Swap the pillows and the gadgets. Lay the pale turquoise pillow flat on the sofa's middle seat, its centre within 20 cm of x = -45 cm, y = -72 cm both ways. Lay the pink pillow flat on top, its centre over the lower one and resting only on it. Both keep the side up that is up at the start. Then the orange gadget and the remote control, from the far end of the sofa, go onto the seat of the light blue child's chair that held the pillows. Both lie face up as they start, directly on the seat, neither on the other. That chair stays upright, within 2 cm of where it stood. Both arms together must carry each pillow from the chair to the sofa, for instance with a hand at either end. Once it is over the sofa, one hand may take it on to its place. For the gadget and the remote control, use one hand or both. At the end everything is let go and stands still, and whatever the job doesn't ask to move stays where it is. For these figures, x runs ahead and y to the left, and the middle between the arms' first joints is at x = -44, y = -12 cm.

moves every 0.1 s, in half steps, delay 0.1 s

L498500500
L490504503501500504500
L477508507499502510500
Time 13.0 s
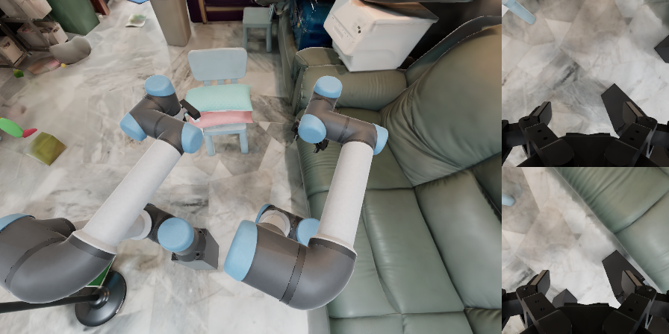C561 R556684377499600500577501436085 L435684377501600499573499431085

L459512514500502518500
L440516520500504526500
L423518525499504535500
L405520529498506543500
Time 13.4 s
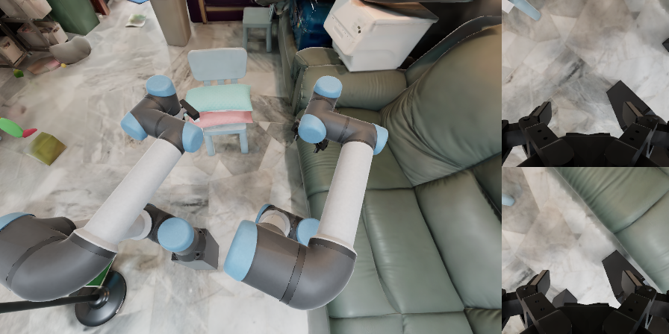C561 R556684377499600500577501436085 L431685378495600499572503431085

L390518533499508551500
L374514538498510557500
L360508541497512563500
L351498545493516570500
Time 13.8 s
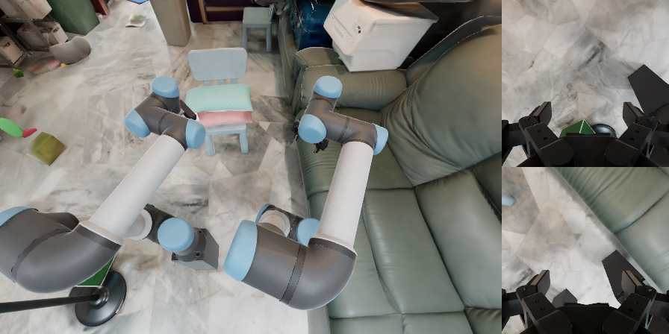C561 R556684377499600500577501436085 L419687382476597500568517429085

L343488550490518574500
L340476554489522578500
L339464559485524583500
L341450564483528585500
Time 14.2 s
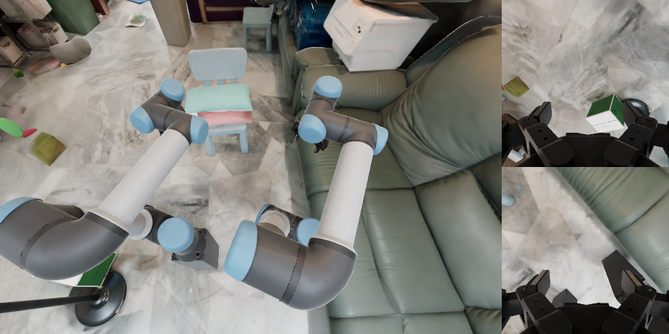C561 R556684377499600500577501436085 L400686388448585500555533423085

L348438569480530588500
L357426578478534590500
L369418587474536592500
L384410595470538593500
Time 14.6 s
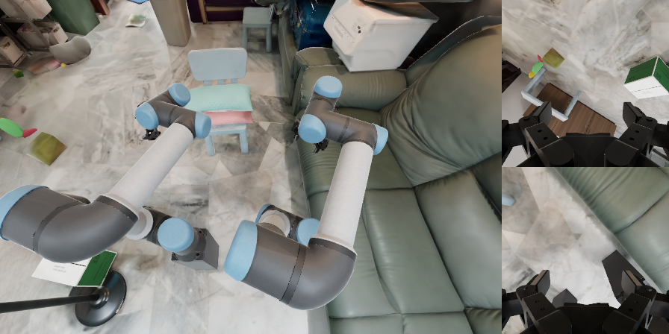C561 R556684377499600500577501436085 L382680396421562503531543415085

L401406604468540593500
L421406614466542591500
L440408623464544592500
L461414630462546590500
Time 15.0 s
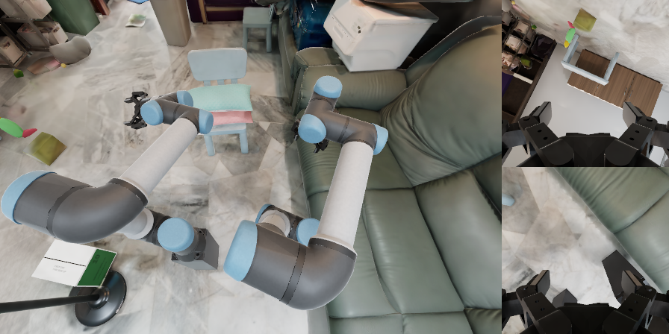C561 R556684377499600500577501436085 L369668408405528512500539408085

L483422638462548588500
L501434641461548584500
L520448645461548582500
L534462645460548578500
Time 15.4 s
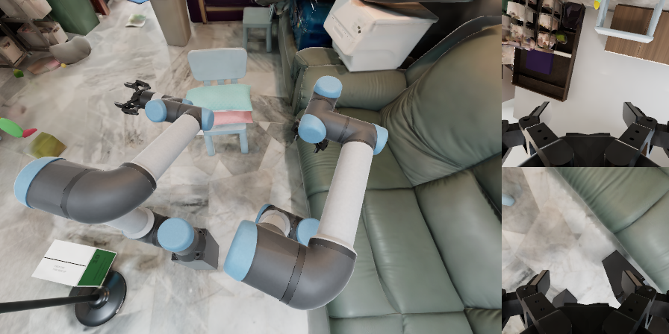C561 R556684377499600500577501436085 L366658424404496529471519406085

L548478641460548576500
L559492637461548572500
L568506630463548568500
L574520623464546563500
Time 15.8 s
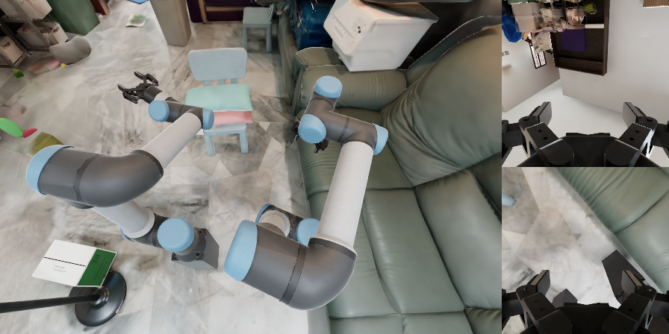C561 R556684377499600500577501436085 L371654441417473550451492413085

L576532613466544557500
L577540602469542553500
L575546591470540547500
L573550579473538542500
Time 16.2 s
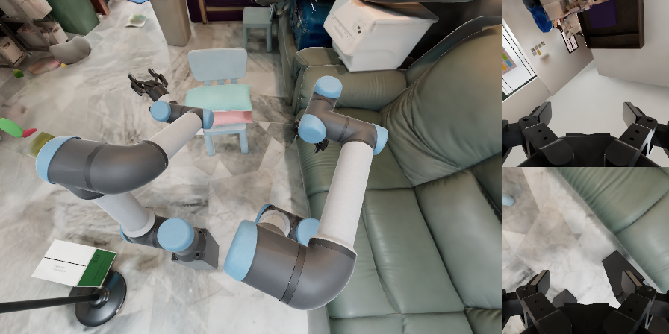C561 R556684377499600500577501436085 L380656455437463568441467427085

L568550565477534538500
L560548554480530531500
L550544544483524527500
L539538533487518520500
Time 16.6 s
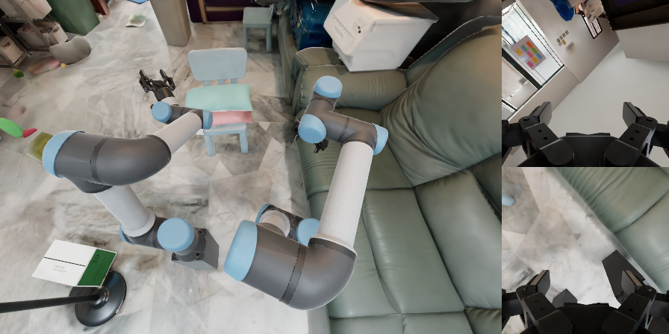C561 R556684377499600500577501436085 L388661464454461580437451439085

L528530524490514516500
L516522516493508509500
L509516509495504505500
L503512504
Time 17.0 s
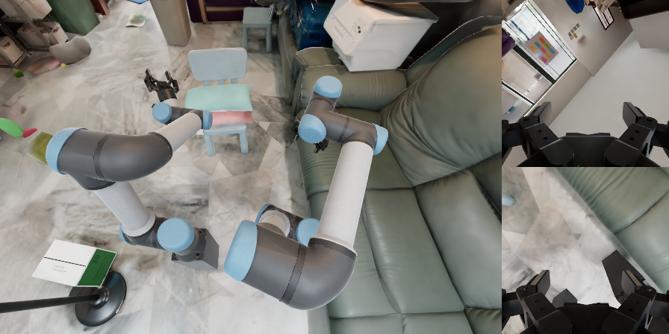C561 R556684377499600500577501436085 L392664467462461584437444446085

L500508502
L500508502
L500506502
L500506502
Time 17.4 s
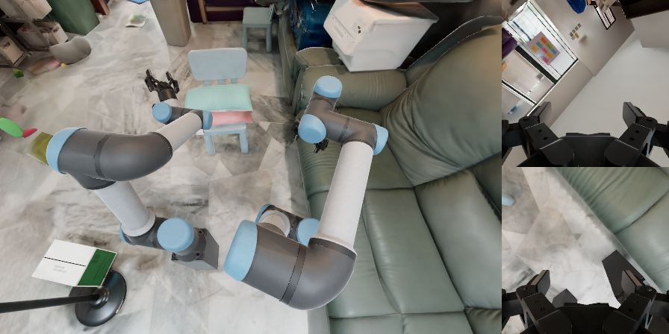C561 R556684377499600500577501436085 L393665467462462584437443446085

L500504500
hold
hold
L499504504498502502500
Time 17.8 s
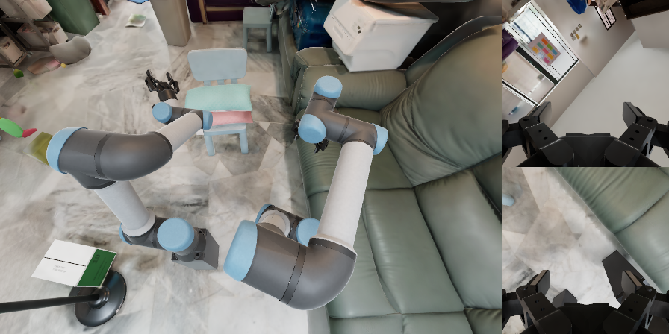C561 R556684377499600500577501436085 L393666467462463585437443447085

L500516518495504509500
L501536538491508519500
L500562561486512530500
L499594581481516541500
L497628595477522552500
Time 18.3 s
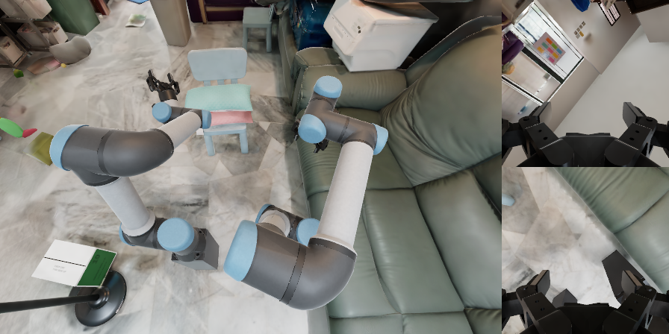C561 R556684377499600500577501436085 L393670471467463587440437451085

L492662602472528560500
L488696601469532565500
L480728592469536569500
L474754574469540569500
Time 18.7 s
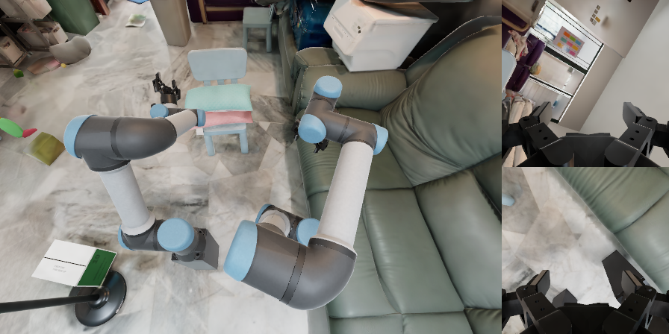C561 R556684377499600500577501436085 L392687483485468593453419465085

L479702549477532552500
L474714530479534549500
L471724510480536547500
L469742492481538549500
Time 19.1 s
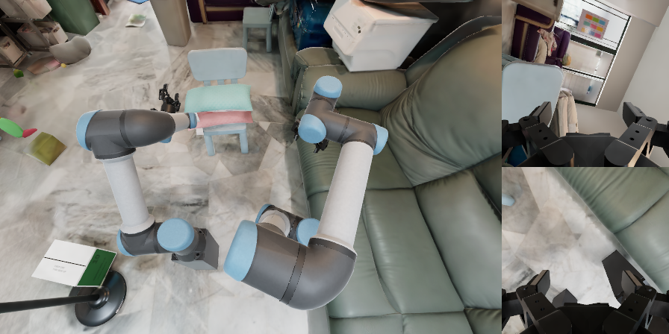C561 R556684377499600500577501436085 L390715491506478597470406481085

L466750474482540547500
L468742460484540543500
L471716451487536536500
L477680449492532527500
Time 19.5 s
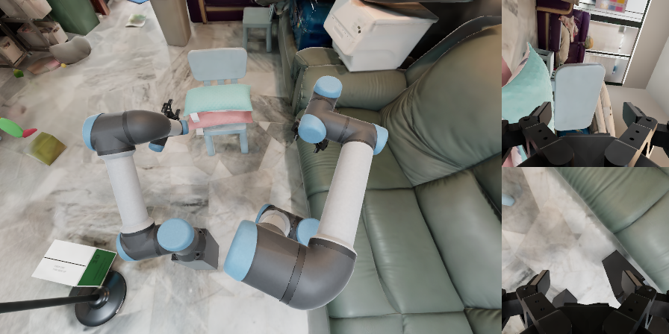C561 R556684377499600500577501436085 L386744489525489596487401492085

L482632458495524519500
L488586469498516512500
L493548481499508506500
L497524490
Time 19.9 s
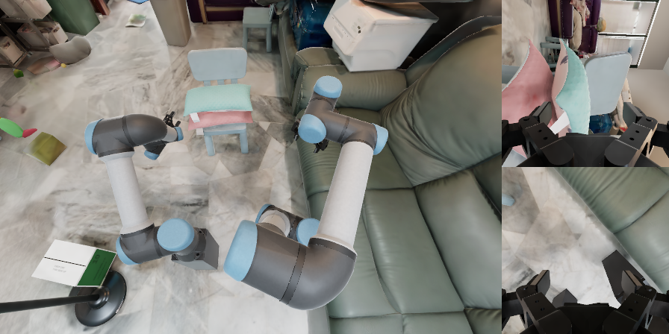C561 R556684377499600500577501436085 L384762484536495593496400496085

L497510494
L498504498
hold
hold
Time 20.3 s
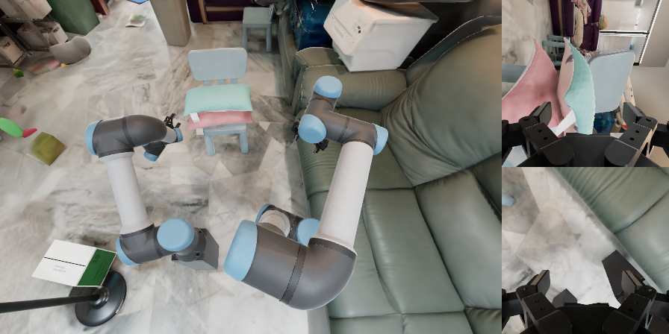C561 R556684377499600500577501436085 L384764483537495593497400496085

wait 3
R501502504
R498506518502500500500
R498516541506502501500
R495526569510504501500
R491538598514504502500
R487550623519506503500
R478564646521506505500
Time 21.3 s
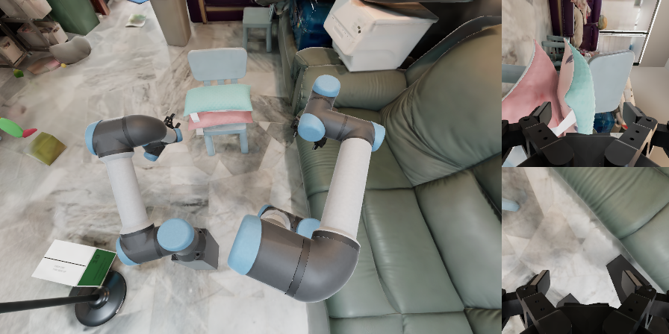C561 R556687384499600504576503435085 L384764483537495593497400496085

R466578664523506507500
R454592676527506508500
R439604684528508510500
R423614686530508512500
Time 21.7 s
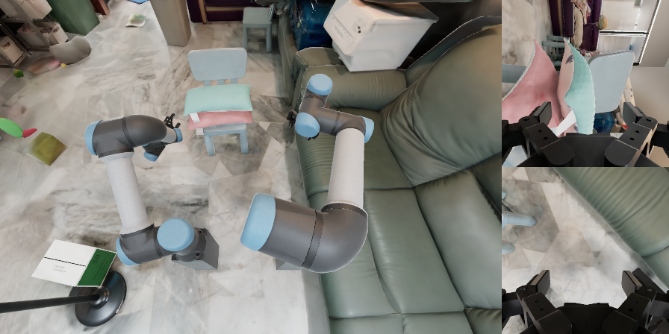C561 R553695403497599513574511434085 L384764483537495593497400496085

R406624681530508514500
R391632673531506518500
R377638658531506520500
R366642642531504522500
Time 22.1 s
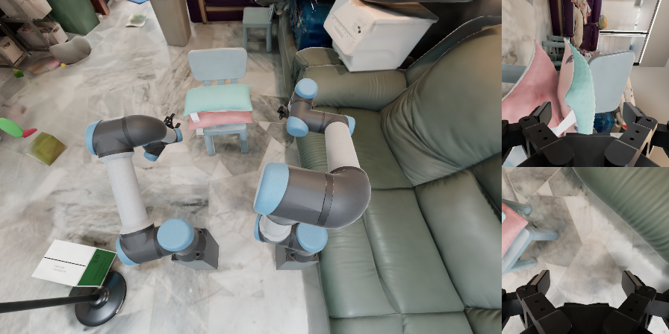C561 R543709425492596526571524434085 L384764483537495593497400496085

R359644622530504524500
R354644601528502524500
R352640581526502525500
R355632560522500525500
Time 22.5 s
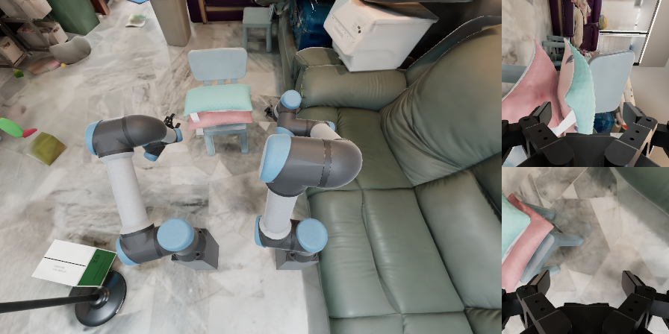C561 R527726441484591538567538436085 L384764483537495593497400496085

R360624541519500524500
R370612526517498522500
R385598514515498520500
R400584504513498518500
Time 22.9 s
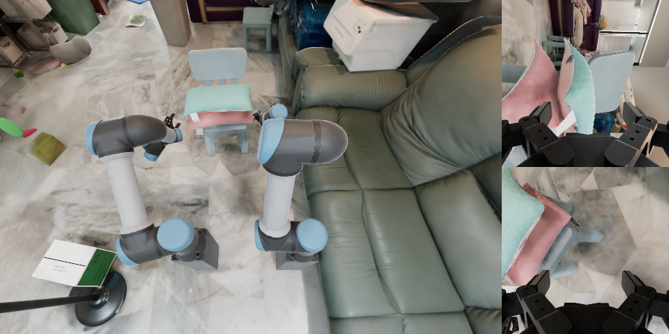C561 R510741448475585546562550440085 L384764483537495593497400496085

R419568499510498515500
R441550496506498511500
R461532495503498508500
R477520497
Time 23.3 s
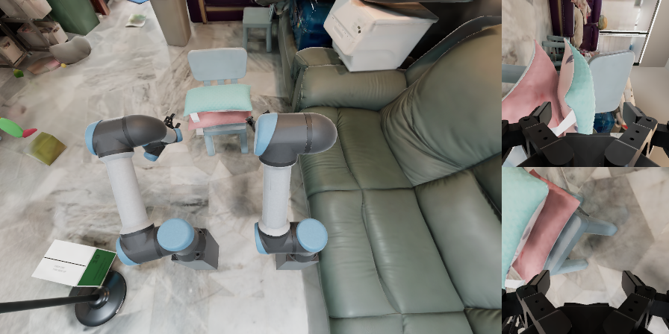C561 R500749448470582549559557443085 L384764483537495593497400496085

R488510498
R492506497
R496504499
R496504499
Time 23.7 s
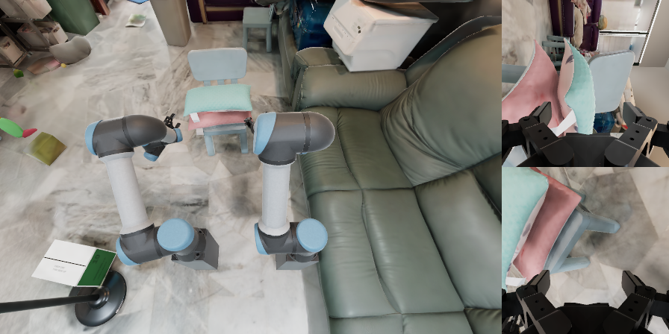C561 R498751448468581549559558443085 L384764483537495593497400496085

R498504498
hold
hold
hold
R499498506502502502500
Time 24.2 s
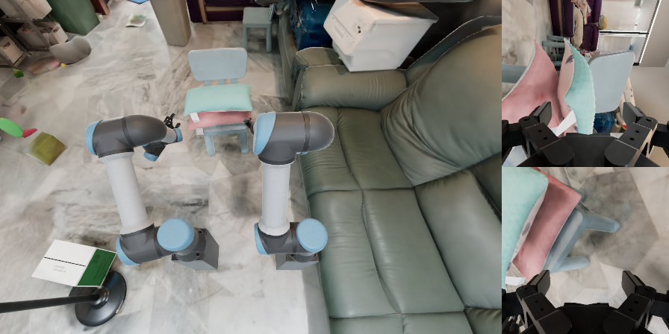C561 R498751448468581549559558443085 L384764483537495593497400496085

R498496529506504503500
R496494557515508508500
R493492594524512513500
R489490627533516520500
R487490651542520527500
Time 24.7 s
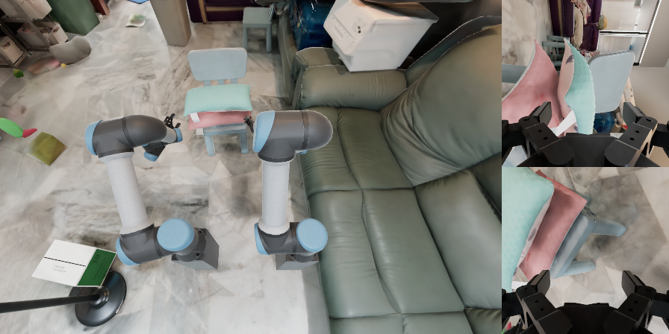C561 R498751453467577554556562445085 L384764483537495593497400496085

R486492665549522532500
R487494669554522537500
R488500661558522542500
R490506645561520544500
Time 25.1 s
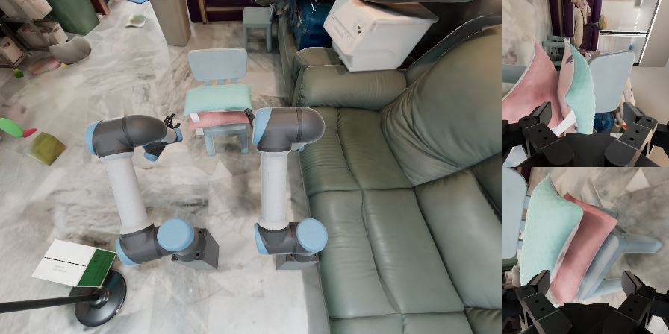C561 R495750472464561570542578454085 L384764483537495593497400496085

R490514620561516548500
R492522592561512548500
R493528564559508546500
R495534537554504543500
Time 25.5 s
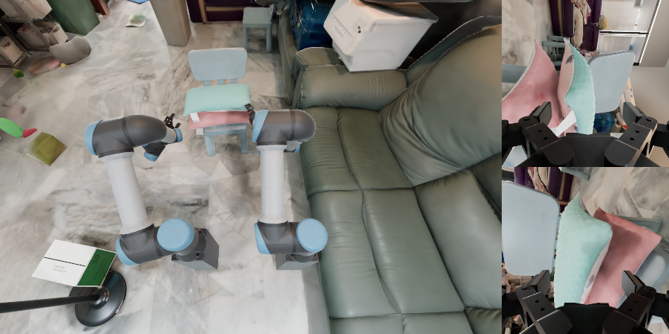C561 R494752488460534585523593473085 L384764483537495593497400496085

R496538515550502540500
R498538498543498534500
R500534488536498527500
R502526488527498520500
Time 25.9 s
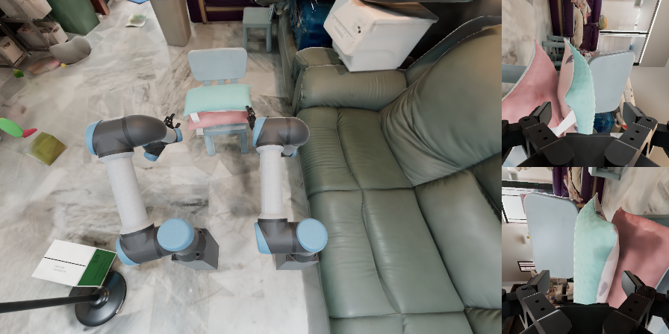C561 R493756490458509590506600493085 L384764483537495593497400496085

R503516490518498512500
R503510495511500507500
R504504499505500503500
R504500501
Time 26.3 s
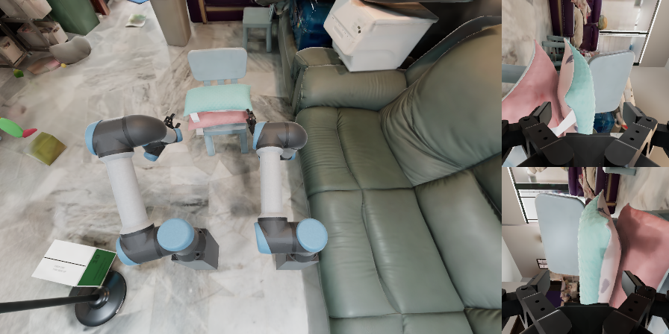C561 R492759489456498590500600502085 L384764483537495593497400496085

R505498503
R505498503
R505498503
R505498503
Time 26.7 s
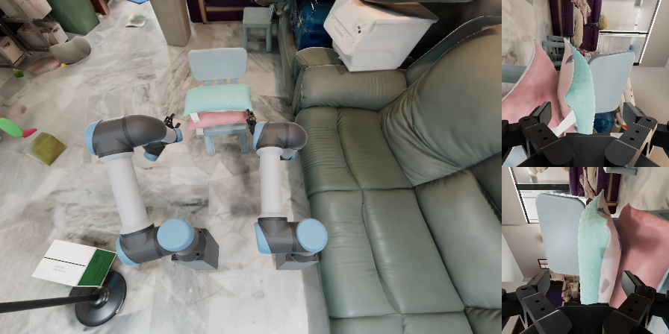C561 R493759489456498590499600502085 L384764483537495593497400496085

hold
hold
hold
hold
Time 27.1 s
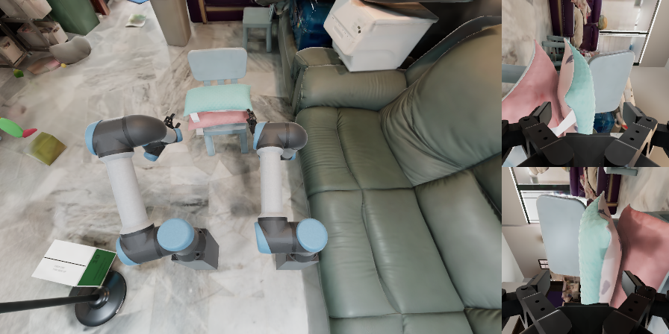C561 R493759489457497590499600503085 L384764483537495593497400496085

hold
R499510504 L505508505500500500489
R499518508 L510518511500500502489
R498528512 L513528518500500502489
R498534516 L515538522
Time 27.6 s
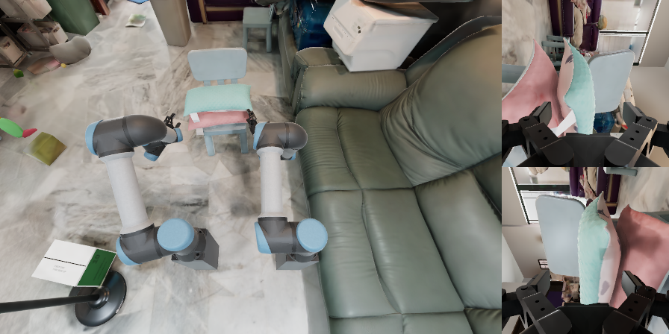C561 R493760490457497590499600503085 L384764484537495593497400496080

R498536518 L517544524
R500538518 L517546524
R500536516 L515544520
R499526524 L515536524
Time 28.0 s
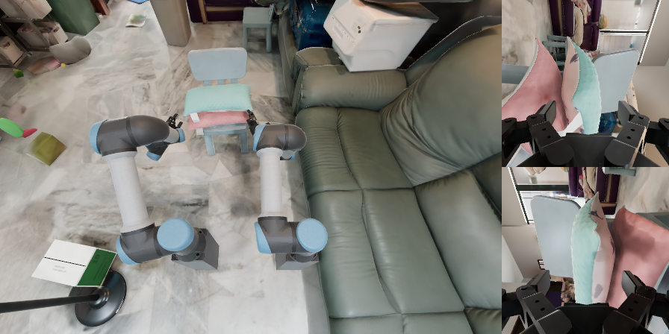C561 R493764492457497590499600503085 L386768487537495593497400495074

R498518531 L516526528
R495510539 L517518532
R496506543 L517514536
R494504547 L517512538
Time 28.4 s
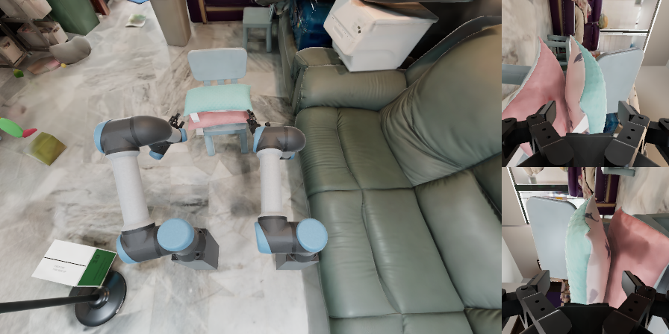C561 R493766495457497590499600503085 L388770490537495593498400495074

R494504547 L517510538
R492502547 L515510538
R492502546 L515510538
R493502535 L512510529
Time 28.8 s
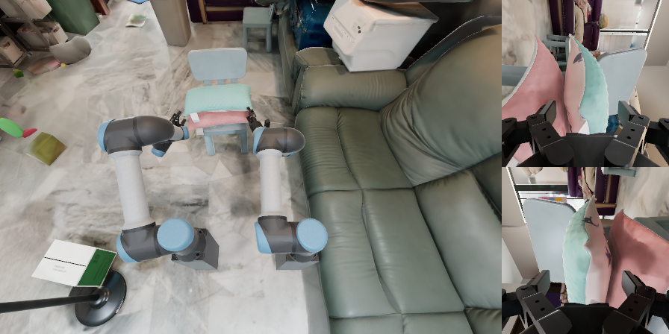C561 R493766501457497590499600503085 L390770495537495593498400495074

R492502533 L512510527
R494502529 L512512527
R494502529 L512512527
R494502527 L512512527
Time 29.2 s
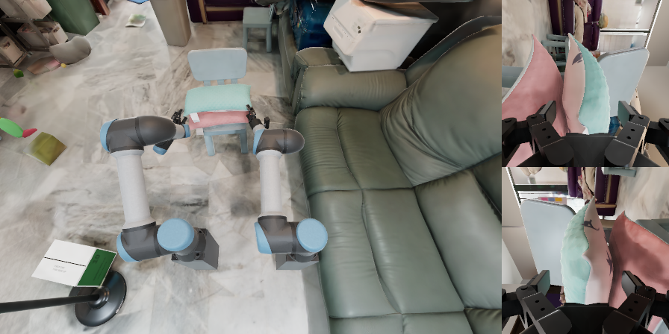C561 R492766505457497590499600503085 L391769499537495593498400495074

R493502525 L511512525
R493502523 L511510523
R495502521 L509510521
R495502519 L509512519
